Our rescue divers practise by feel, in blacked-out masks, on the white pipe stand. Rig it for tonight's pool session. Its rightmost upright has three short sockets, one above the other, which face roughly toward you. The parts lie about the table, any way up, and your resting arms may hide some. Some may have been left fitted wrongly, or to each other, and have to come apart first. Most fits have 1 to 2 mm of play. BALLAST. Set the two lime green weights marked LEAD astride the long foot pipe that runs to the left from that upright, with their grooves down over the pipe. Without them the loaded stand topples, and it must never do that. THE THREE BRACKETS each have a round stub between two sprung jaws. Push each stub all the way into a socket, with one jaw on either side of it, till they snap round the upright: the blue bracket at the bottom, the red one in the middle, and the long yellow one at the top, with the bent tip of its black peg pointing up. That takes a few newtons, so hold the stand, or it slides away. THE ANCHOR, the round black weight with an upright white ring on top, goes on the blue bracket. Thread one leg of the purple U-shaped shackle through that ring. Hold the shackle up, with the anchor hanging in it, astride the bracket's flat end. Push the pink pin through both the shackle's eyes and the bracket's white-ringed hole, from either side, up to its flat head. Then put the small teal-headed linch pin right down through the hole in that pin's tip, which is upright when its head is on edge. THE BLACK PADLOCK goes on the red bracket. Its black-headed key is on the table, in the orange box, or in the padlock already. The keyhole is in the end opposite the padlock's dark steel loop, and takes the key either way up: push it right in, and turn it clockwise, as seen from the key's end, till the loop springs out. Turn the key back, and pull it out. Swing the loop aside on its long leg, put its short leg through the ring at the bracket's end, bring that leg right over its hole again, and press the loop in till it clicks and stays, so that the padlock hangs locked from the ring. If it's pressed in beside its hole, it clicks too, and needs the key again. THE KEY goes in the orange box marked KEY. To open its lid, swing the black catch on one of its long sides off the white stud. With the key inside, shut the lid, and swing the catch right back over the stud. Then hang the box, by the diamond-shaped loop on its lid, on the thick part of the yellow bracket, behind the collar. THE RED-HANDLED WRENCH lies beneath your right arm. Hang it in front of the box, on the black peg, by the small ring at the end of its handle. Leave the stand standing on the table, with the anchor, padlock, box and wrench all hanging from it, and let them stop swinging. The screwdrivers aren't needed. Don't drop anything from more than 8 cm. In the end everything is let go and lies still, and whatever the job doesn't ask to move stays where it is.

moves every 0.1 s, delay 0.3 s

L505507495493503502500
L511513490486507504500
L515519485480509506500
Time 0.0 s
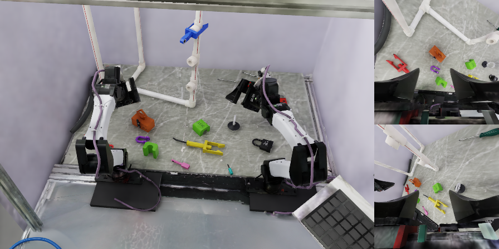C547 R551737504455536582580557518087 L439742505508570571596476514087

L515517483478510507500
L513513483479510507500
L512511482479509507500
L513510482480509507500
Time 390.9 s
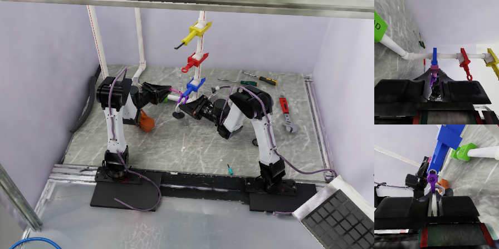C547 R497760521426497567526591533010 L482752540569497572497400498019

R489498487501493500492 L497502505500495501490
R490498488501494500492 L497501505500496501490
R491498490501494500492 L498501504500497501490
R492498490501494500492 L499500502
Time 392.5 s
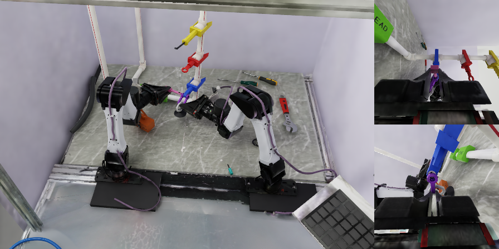C547 R495760518423496564524591534010 L481753542566499576499400499019

L500498500
L500498500
hold
hold
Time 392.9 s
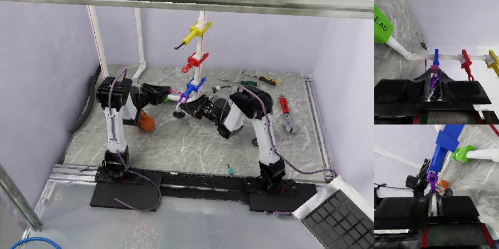C547 R495760518423496564524591534010 L481753542566499576499400499019

hold
hold
hold
hold
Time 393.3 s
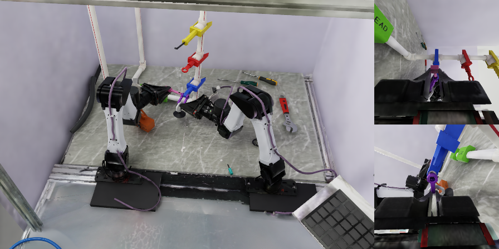C547 R495760518423496564524591535010 L481753542566499576499400499019

hold
hold
hold
hold
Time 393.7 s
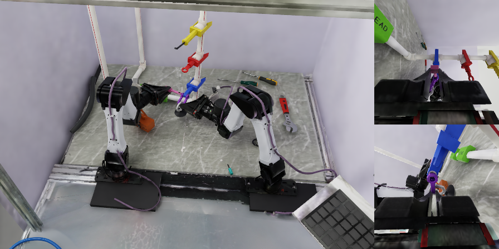C547 R495760518423496564524590535010 L481753542566499576499400499019

hold
hold
hold
hold
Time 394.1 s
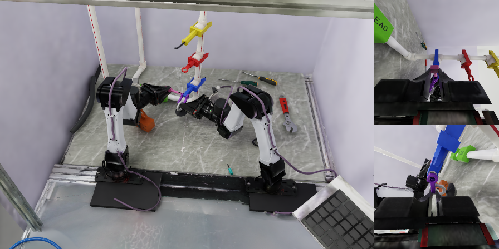C547 R495760518423496564524590535010 L481753542566499576499400499019

hold
hold
hold
hold
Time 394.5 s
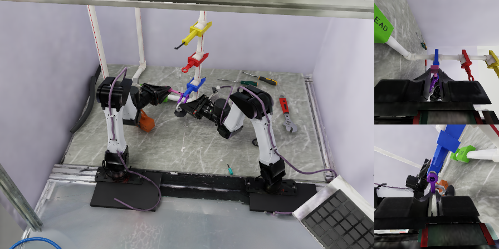C547 R495760518423496564524590535010 L481753542566499576499400499019

hold
hold
hold
hold
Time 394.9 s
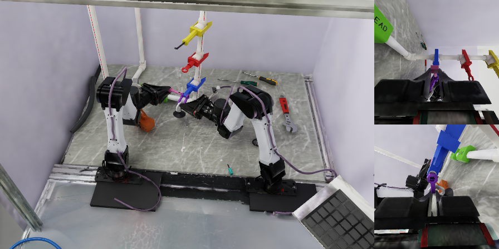C547 R495760518423496564524590535010 L481753542566498576499400499019

hold
hold
hold
hold
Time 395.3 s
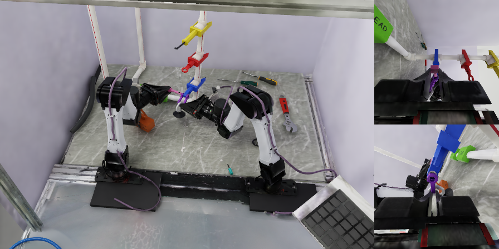C547 R495759518423496564524590535010 L481753542566498576499400499019

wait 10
R501499501
R502499501500499499491
R502499501499498498491
R502498501499498497491
R502500501498498496491
R502503501498497495491
R500507499497497496491
R501509500497498496491
R500509500497499497491
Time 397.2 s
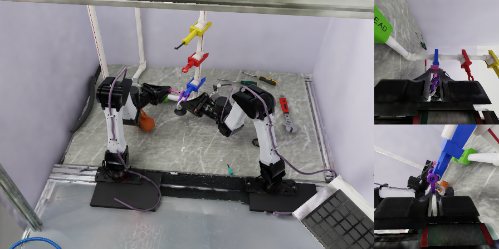C547 R495757519423496563525590536010 L481753542566498576499400499019

R500508499498499497491
R500507499498499498491
R500506499498499498491
R500505499
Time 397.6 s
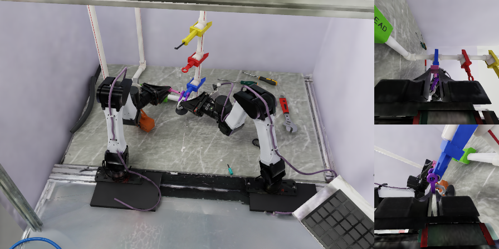C547 R495757519422498563526590535010 L481753542566498576499400499019

R500504500
R500503500
hold
hold
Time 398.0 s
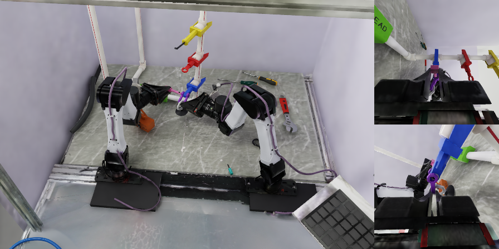C547 R496758519422500562527590534010 L481753542566498576499400499019

hold
hold
hold
hold
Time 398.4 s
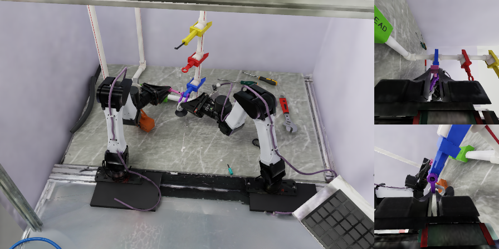C547 R496759519422500562527590534010 L481753542566498576499400499019

hold
hold
hold
hold
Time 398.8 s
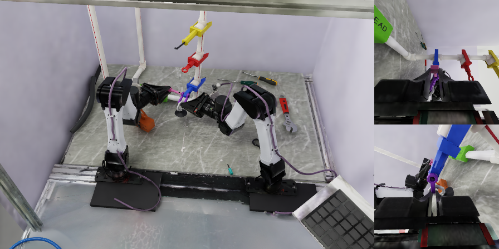C547 R496759519422500562527590534010 L481753542566498576499400499019

hold
hold
hold
hold
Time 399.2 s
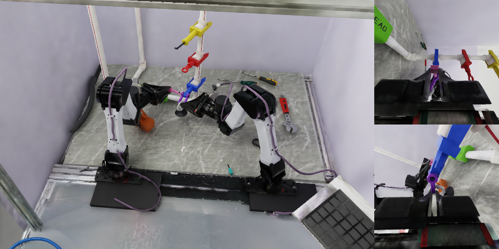C547 R496759519422500562527590534010 L481753542566498576499400499019

hold
hold
hold
hold
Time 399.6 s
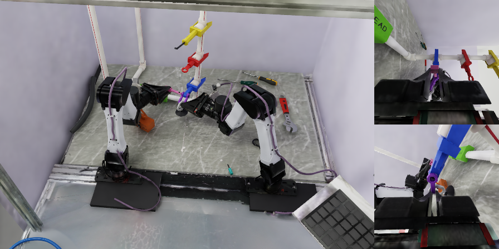C547 R496759519422500562527590534010 L481753542566498576499400499019

hold
hold
hold
hold
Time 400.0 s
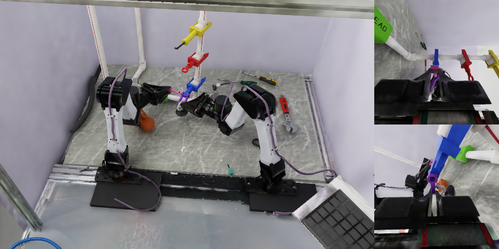C547 R496759519422500562527590534010 L481753542566498576499400499019

hold
hold
hold
hold
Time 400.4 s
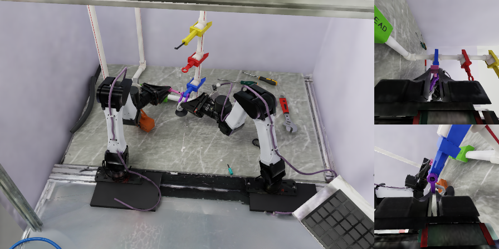C547 R496759519422500562527590534010 L481753542566498576499400499019

hold
hold
hold
hold
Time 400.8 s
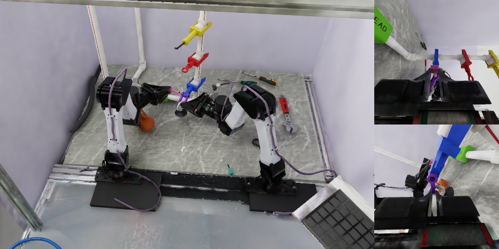C547 R496759519422500562527590534010 L481753542566498576499400499019

hold
hold
hold
hold
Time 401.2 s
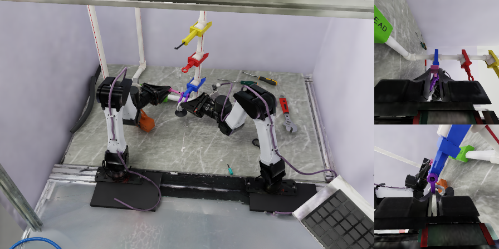C547 R496759519422500562527590534010 L481753542566498575499400499019

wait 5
L504500498
L508499496
L510499495501501500490
L510499495
L508501495
L509501495
L509501494500499501490
L509501493
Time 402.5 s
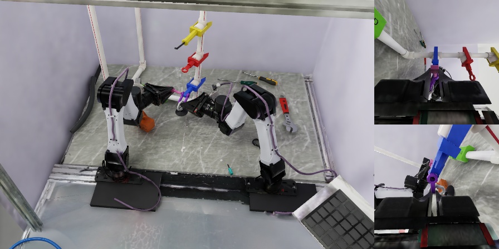C547 R496759519422500562527590534010 L485752540568498574498400498019

L508501493
R501502499 L508502493500499501490
R501503499 L508503492
R500503499 L508503492
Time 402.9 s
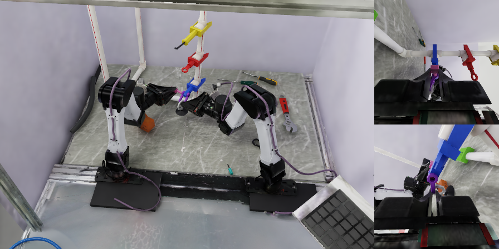C547 R496758520422499562527590535010 L489752539568497573498400497019

R500503498 L510503491
R500503499 L513503490500501501490
R500503498 L514502489
R499502497 L515502487501504501490
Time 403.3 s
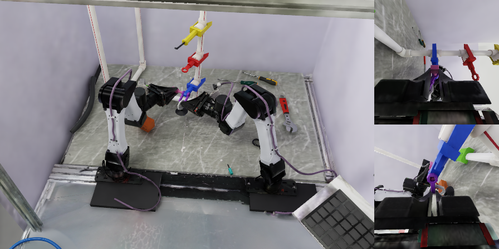C547 R496758520422499563527590535010 L489752538566497575499400498019

R498502497 L517502485501505501490
R498502497 L518502484501505501490
R498502497 L518502484501506501490
R498502496 L517501484501507501490
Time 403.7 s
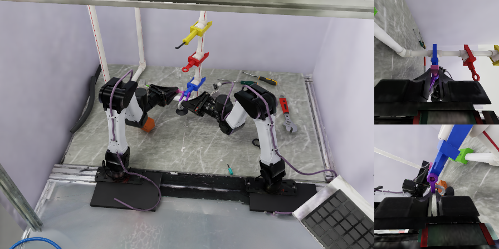C547 R497758520422499563527590534010 L490752539564497577499400498019

R498502496 L517502484501508501490
R498502496 L517502484501508501490
R498502496 L517502484501508501490
R498502496 L517501484501508501490
